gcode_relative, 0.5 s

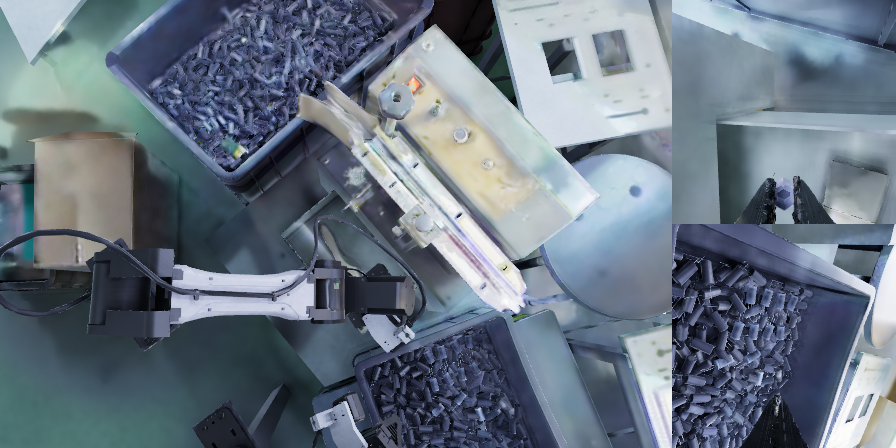R 273 -266 195, 68 4 -73, 73 4 68, 0. L 389 -104 111, 35 -29 -89, -94 -6 -35, 11. Camera 316 -47 953, 9 13 -99, 81 -59 0

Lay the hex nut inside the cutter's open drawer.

T2 G91 G1 X14.0 Y2.5 Z-49.5 A-0.3 B-0.3 C0.4 S0.0
